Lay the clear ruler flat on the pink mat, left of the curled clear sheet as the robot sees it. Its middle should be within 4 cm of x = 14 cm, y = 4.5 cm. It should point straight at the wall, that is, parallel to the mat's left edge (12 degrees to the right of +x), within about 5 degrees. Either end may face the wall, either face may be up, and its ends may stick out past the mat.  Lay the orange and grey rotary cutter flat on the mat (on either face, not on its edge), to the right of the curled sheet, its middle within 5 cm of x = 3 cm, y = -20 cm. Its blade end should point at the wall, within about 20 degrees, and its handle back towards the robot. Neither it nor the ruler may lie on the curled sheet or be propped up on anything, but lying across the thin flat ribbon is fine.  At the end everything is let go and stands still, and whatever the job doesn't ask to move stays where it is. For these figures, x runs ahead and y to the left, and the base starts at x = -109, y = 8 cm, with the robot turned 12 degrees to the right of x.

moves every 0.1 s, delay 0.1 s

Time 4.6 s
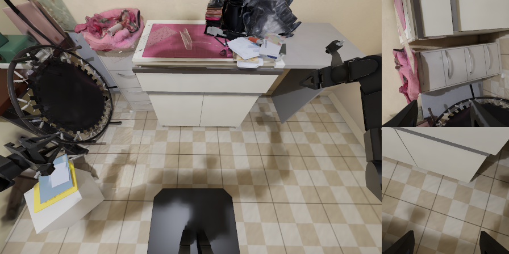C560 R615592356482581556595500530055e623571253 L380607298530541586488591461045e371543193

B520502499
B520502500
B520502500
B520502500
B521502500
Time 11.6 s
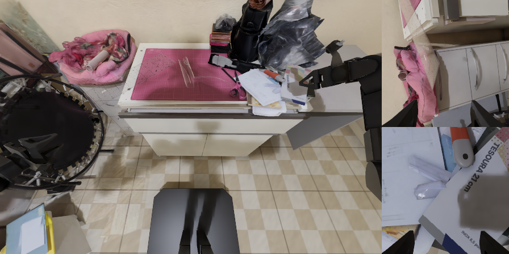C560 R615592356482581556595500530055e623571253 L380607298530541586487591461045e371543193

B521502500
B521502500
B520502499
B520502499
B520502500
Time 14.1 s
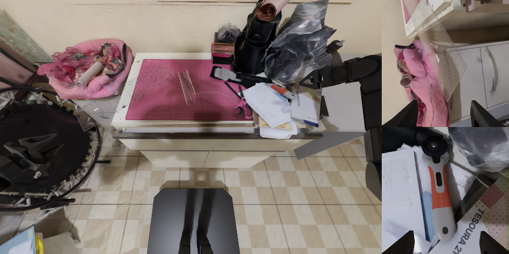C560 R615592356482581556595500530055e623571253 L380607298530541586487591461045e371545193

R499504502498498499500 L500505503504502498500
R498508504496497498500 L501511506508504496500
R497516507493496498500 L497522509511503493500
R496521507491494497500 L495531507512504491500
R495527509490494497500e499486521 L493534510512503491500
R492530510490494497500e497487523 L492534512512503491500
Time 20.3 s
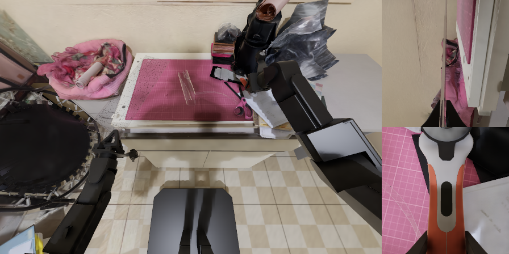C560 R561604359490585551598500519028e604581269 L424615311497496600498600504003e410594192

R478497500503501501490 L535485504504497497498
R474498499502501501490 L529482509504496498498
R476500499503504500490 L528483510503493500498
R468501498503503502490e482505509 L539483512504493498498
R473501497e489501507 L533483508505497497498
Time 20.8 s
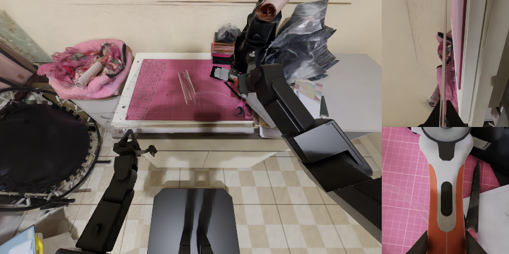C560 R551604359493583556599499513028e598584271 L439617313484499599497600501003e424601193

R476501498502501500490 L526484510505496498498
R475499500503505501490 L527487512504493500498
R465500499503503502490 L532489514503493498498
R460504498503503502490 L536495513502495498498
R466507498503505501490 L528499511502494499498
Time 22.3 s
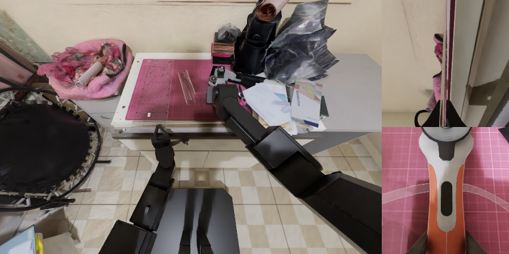C560 R526615357499577563600501501028e577593274 L463621321468499595499600501003e445609206

R499509499 L499500502499500499498
R499511499 L500502502498500499498
R500510499 L500502501
R500507499 Le494499503
R500503500 Le494499502
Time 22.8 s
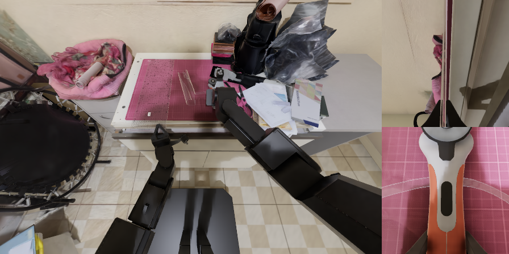C560 R526619357498578563600501501028e577593273 L462621322469500595499600500003e443609207

hold
L498500500
L498500500
L498500500
L498500500
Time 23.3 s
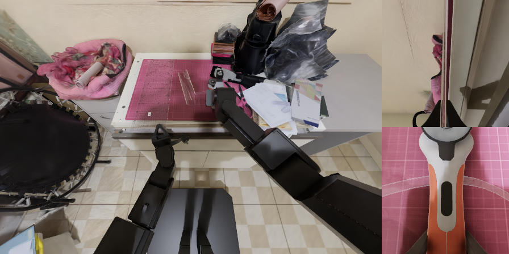C560 R526619357498578563600501501028e577594272 L463621322469500595500600500003e442609208

hold
hold
hold
R500500500500500500522 L499500499500500500526
R500500500500500500522 L499500499500500500526
R500499500500500500518 L500499499500499500520
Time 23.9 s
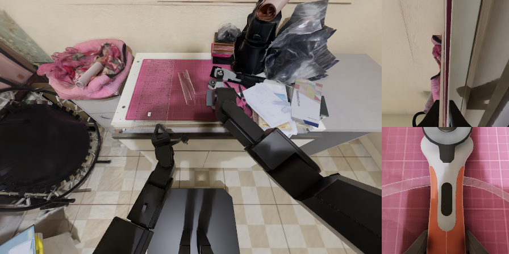C560 R526619357498578563600502501038e577594272 L462621322469500595499600500016e442609208

hold
L501498500
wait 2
R500492496502500500500 L500500492
R500485492504500500500 L498500485
R500479488507500500500 L496501477
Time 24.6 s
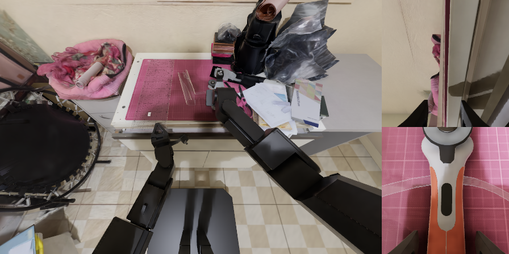C560 R526619357498578563600502501048e577594272 L462622321469501595499600499027e441609207

R500477488507499499500 L496498476
R502481489506499499500 L496496480
R504484492506499499500 L497495485
R503490493504499498500 L499496490
R503492493503500498500 L499496491
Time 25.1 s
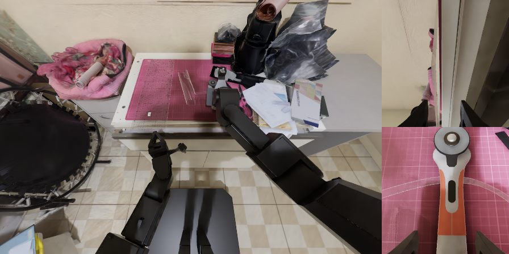C560 R525610353497572570600503501048e578595269 L460623312468502595500600498027e440607199

R503492494503500499500 L499496491
R503492494503499499500 L499496490
R504492495503500498500 L499496490
R504492495503500498500 L500496491
R502493494503499499500 L500496491
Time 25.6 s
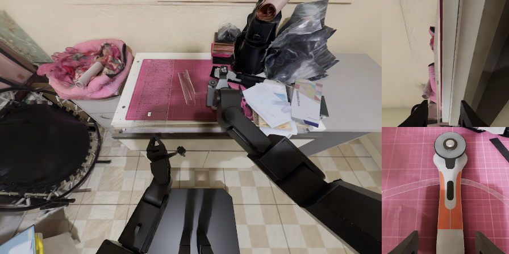C560 R525607351497569572600503501048e579595268 L460623309468502595500600498027e439606196

R503495496 L501497494
R504498497 L501496497
R504499499 L501496499
R504499499 L501496499
R504499498 L501496499
R504499498 L501496499
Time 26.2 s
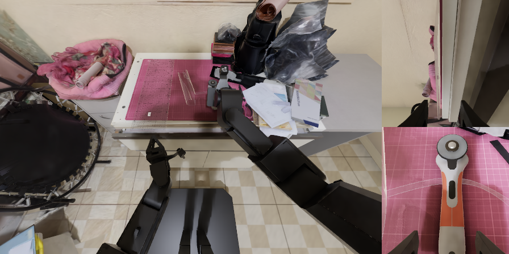C560 R525606350497568573600503502048e579596268 L459622307468502595500600498027e439605194

R503499499 L500497499
hold
hold
hold
hold
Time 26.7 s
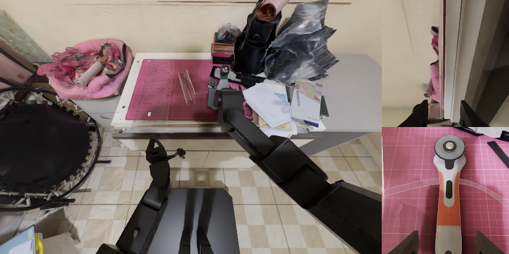C560 R526606350497568574600502502048e580595268 L460622307468501595500600499027e438605194

hold
hold
hold
hold
hold
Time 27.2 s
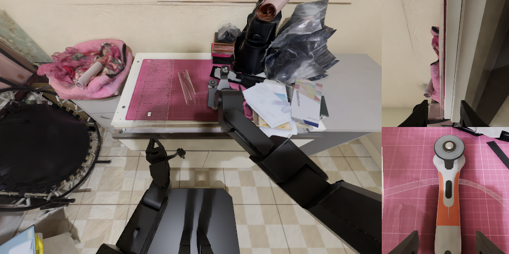C560 R526606349497568574600502502048e580595268 L460622307468501595500600499027e438605194

hold
hold
hold
hold
hold
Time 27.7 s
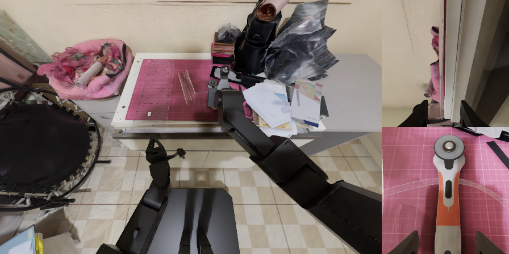C560 R526606349497568574600502502048e580595268 L460622307468501595500600499027e438605194

done
